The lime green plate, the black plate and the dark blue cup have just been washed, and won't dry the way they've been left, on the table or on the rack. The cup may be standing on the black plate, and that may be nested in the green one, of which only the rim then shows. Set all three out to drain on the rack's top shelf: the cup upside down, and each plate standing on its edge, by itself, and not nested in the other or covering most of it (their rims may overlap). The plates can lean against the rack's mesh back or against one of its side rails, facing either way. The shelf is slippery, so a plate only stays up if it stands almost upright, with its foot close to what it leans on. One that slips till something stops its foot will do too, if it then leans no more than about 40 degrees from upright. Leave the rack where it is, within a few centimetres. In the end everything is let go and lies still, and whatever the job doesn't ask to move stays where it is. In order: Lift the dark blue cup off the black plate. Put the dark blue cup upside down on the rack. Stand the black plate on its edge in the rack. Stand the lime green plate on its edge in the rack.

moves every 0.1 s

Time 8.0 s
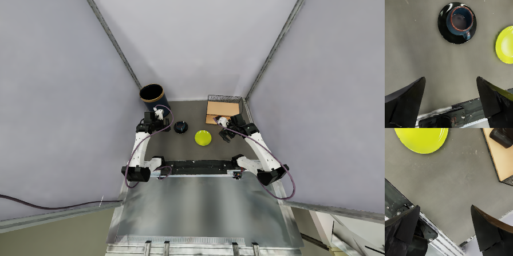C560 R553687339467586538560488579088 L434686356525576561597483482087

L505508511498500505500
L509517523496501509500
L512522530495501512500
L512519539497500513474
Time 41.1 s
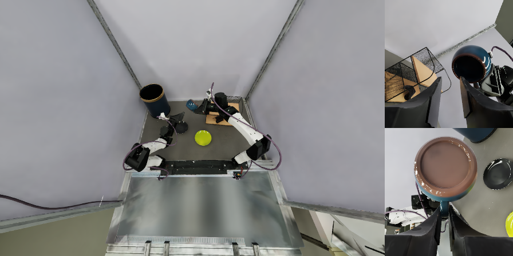C560 R496652369414531540546581536012 L470660374538466586519412457032

R545512519510505486490 L485515489490501518500
R546513515510504485490 L485523491487501520500
R544514510509503484490 L485524490487501520500
R546513507509503484490 L484522490487501520500
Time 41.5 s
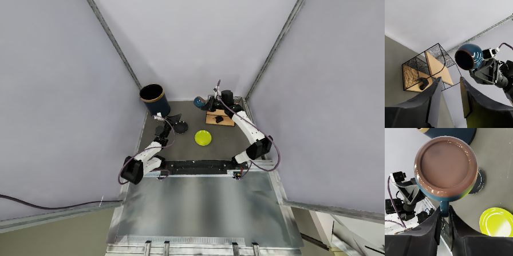C560 R508654377420536548556573539012 L465662372540477589531412464032

R547511505509503484490 L485518489488501520500
R547510504510503484490 L485512489489501519500
R547512504509503484490 L484505489490501518500
R546516504509503483490 L483503488491501518500
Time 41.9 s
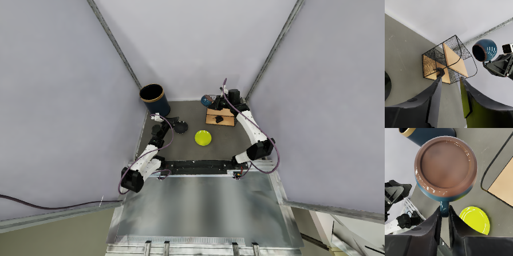C560 R522656382427540556567561543012 L459668369541495591546415475032

R545520504507503483490 L483503488491501518500
R545526505506503482490 L482504486491502518500
R545532505504503481490 L482504486491502518500
R544536505503503481490 L481502485492502517500
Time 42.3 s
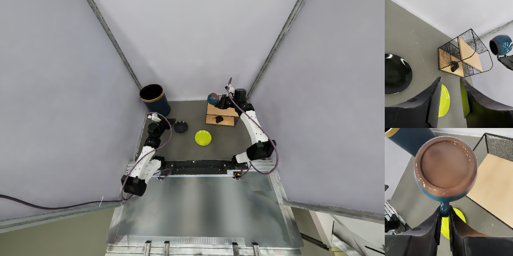C560 R534657387435542564575547546012 L453671366539511591560421484032

R543541505501503480490 L482502484492502517500
R542544506501503479490 L482501484493502517500
R540545507500502480490 L482500484493502517500
R539548510500502479490 L481499484493502517500
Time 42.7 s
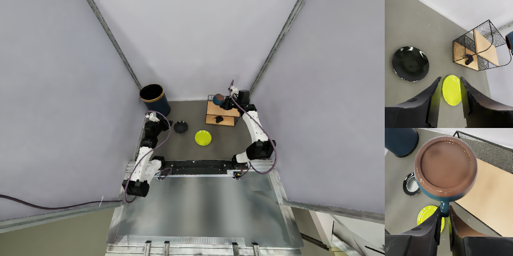C560 R546663391444546569583531546012 L446674363536526590571430492032

R538550513500502479490 L481498483493501517500
R537552515500502480490 L481498484494501517500
R536554517500501480490 L481499484493502517500
R537553518500501480490 L479500485493501517500
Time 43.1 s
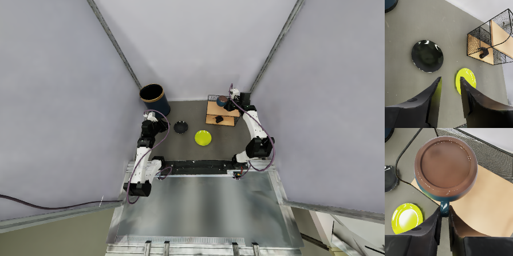C560 R557674396454552572588514546012 L440675359529539587582443498032

R536550519501501480490 L478499485493501517500
R526540512500501484490 L476500483492501519500
R517530504499501489490 L472502482490500521500
R509521499497501493490 L468503480490499524500
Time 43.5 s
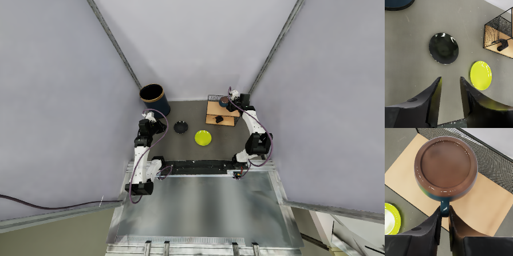C560 R563680401461555574589501546012 L433677354522552583591458503032

R505518497497501496490 L466503480489499525500
R505518495496501497490 L466504480489499525500
R504518495495501497490 L468502482490499523500
R503518494495501498490 L472501484492499520500
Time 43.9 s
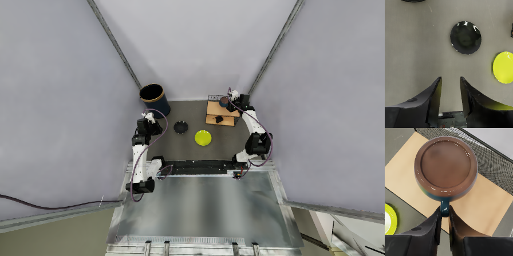C560 R564682401463556574589499546012 L424680350509564576597478507032

R503514495496501499490 L480498488495499514500
R501511496496500499490 L483495490497498512500
R500506497 L484493493498498511500
R500501499 L484492494499498510500
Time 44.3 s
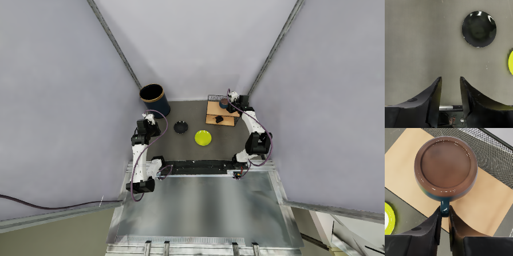C560 R565685400464558573589499545012 L421682346502570572599488508032

L485492495499499509500
L486492495499499509500
L486491495499498509500
R500497500 L488490496499498508500
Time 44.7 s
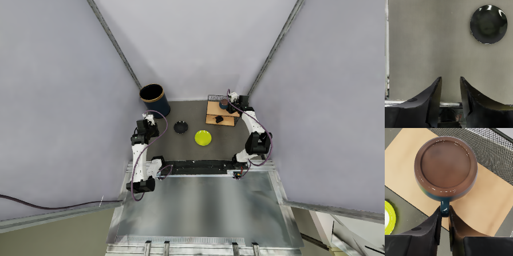C560 R565686399464559572589499545012 L418683345498572569600495508032

R500496501 L490490497501499506500
R500495502 L493489498502499505500
R500495502 L495489499502499503500
R500495502 L496489499502499503500
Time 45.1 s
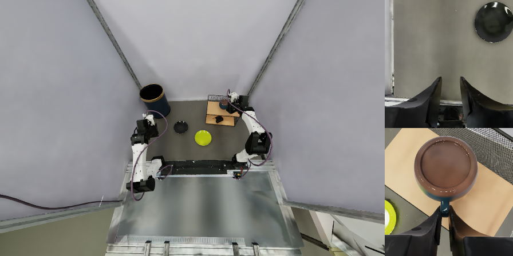C560 R565686399464560572589500545012 L416684344495573568600499509032

R500495502 L496489500502499502500
R499496501 L497488500503499502500
R500498501 L498490501503499501500
L498494500
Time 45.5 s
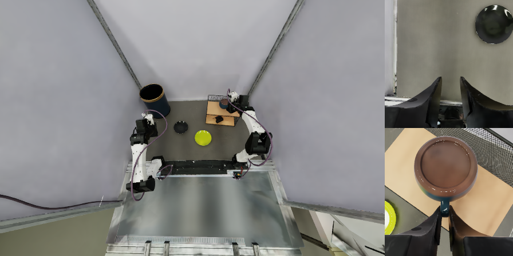C560 R565685400464559572589499545012 L416681345494572569600500509032

L499498500
hold
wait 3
R498505498
R498509497502500501490
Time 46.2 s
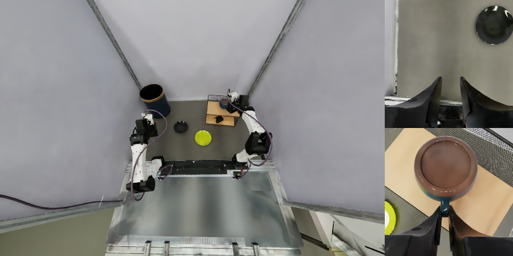C560 R565685400464559572589499545012 L415681344493572569600500510032

R498513496
R497516494
R497514492
R497506494
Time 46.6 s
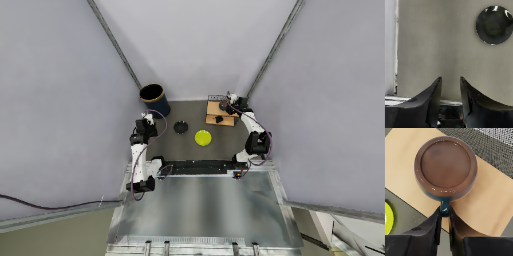C560 R565690399464560572589500545012 L415681344493572569600500510032

R497503496504500500490
R497503496504500501490
R497506495
R498505494
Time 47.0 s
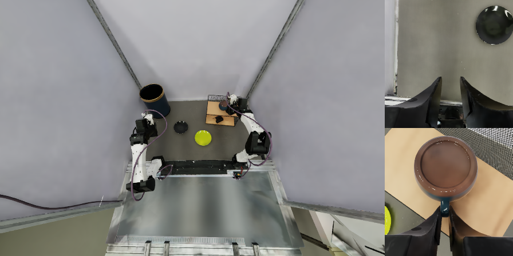C560 R565691400464558573589498545012 L415681344493572569600500510032

R497504493
R497504493
R497504492
R497504492
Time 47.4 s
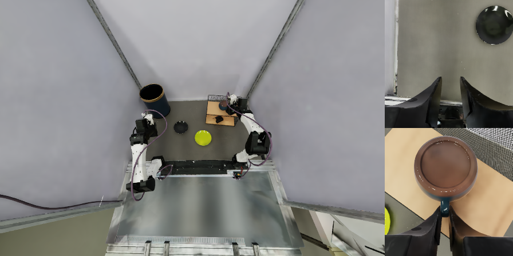C560 R565691400464557574589498546012 L415681344493572569600500510032

R497504492
R498504492
R499504494
R499504497
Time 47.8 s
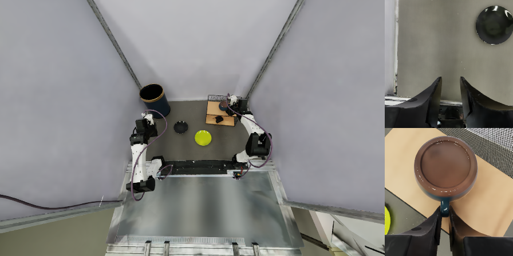C560 R564691398464556575589497545012 L415681344493572569600500510032

R500503498
R500503499
R500503499
R500503499
R500503499
R500503499
R500503499
R500503499
R500503499
R500503499
R500503499
R500503499
R500503499
R500502499
R500502499
R500502499
R500502499498500499521
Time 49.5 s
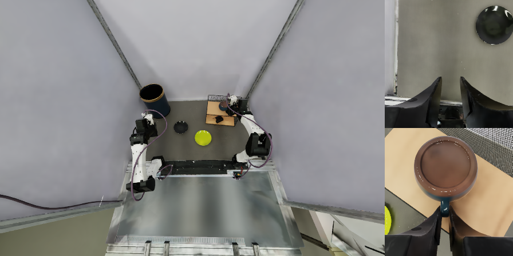C560 R564691398464556575589498545012 L415681344493572569600500510032

R500502499499500499521
R500502499499500499519
hold
hold
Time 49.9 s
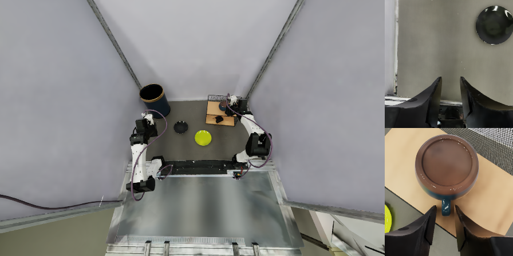C560 R564691398464557574589498545032 L415681344493572569600500510032

hold
hold
hold
hold
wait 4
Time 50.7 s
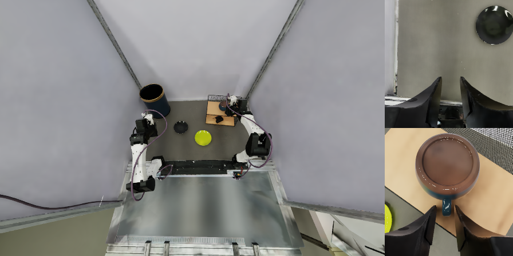C560 R564692398464557574589498545032 L415681344493572569600500510032

R506492490
R511484478
R507481465499502503500
R500478455498503506500
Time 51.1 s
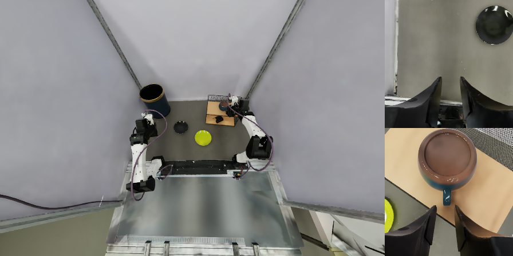C560 R566688393465557574590498544032 L415681344493572569600500510032

R495486460498503507500
R483501463494505510500
R475513466490508513500
R468519465489509515500
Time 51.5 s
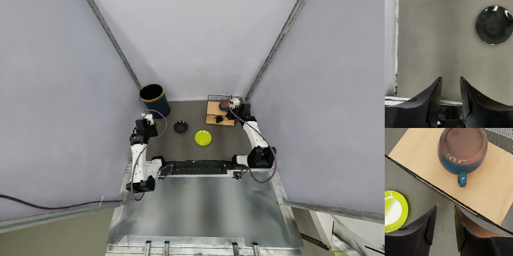C560 R561685383464556574591505541032 L415681344493572569600500510032

R465516467489512516500
R467512470491514516500
R470509476492515515500
R469511480492516516500
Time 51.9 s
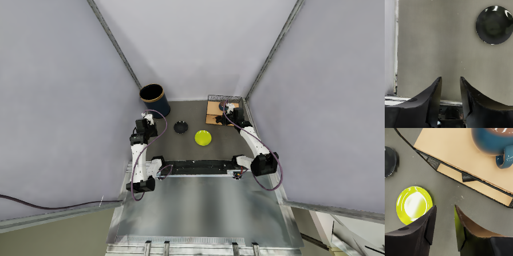C560 R549689372461559571592520534032 L415681344493572569600500510032

R468511485492517516500
R470511489493517516500
R468510492494517516500
R467509495494518517500
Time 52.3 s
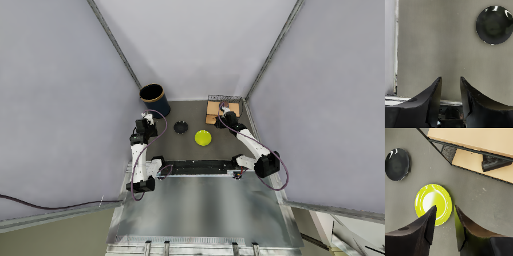C560 R538694366461561569592533523032 L415681344493572569600500510032

R469508498495517516500
R467509501495517517500
R466514505494518516500
R466516505494517516500
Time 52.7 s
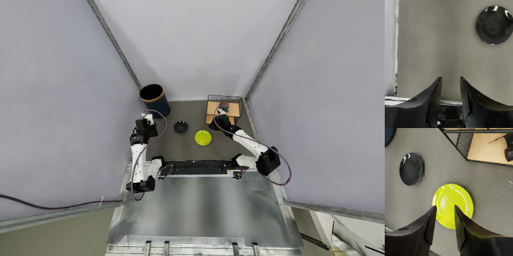C560 R527696364460560569589544512032 L415681344493572569600500510032

R464516507493517516490
R464515509494517517490
R466514510495517517493
R463513511495517517500
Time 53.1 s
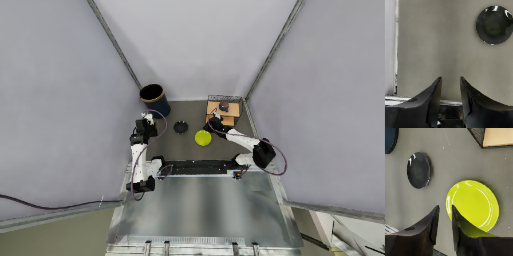C560 R514704363461562568583555497022 L415681344493572569600500510032

R462512513496517518500
R463511514496516518500
R461510516496516519500
R460506517497516520500
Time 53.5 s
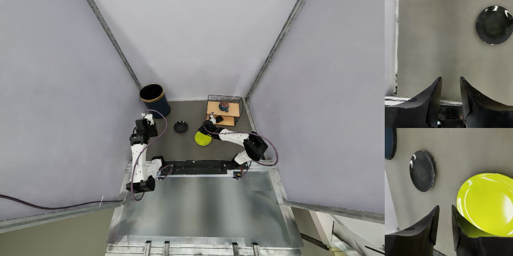C560 R503713363461564566576563483022 L415681344493572569600500510032

R459503518498516520500
R458504517498515520500
R458506516497516521500
R461506516497515520500
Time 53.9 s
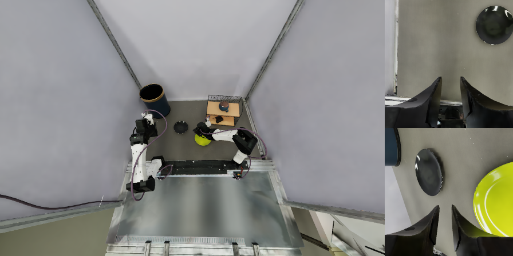C560 R491720364460564566565571471022 L415681344493572569600500510032

R461509513497515520500
R463510512497515520500
R465509511498515519500
R474502510499512516500
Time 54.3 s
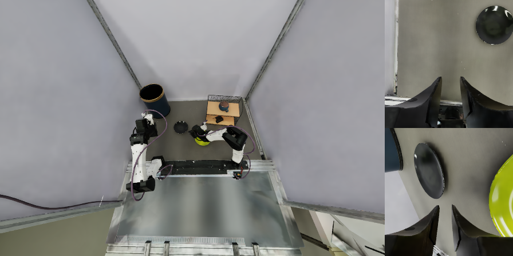C560 R482727364459563566554575462022 L415681344493572569600500510032

R479499510500511515500
R482496510501511514500
R482498510501510512500
R484501507500509510500
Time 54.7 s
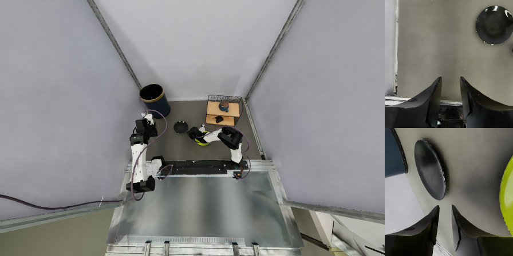C560 R476731364458561567543579456022 L415681344493572569600500510032

R487500507500508509500
R489498508501507508500
R490498508501507508500
R490498507501506507500
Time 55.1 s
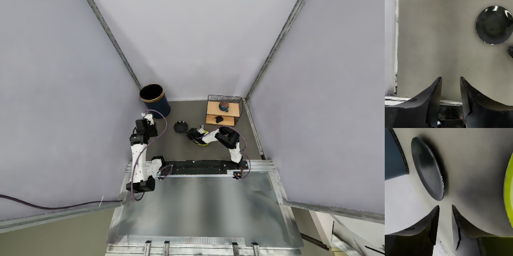C560 R474732364457560568539580454022 L415681344493572569600500510032

R491499507501506507500
R492498507501506506500
R494496508501505505500
R496494508502504504500
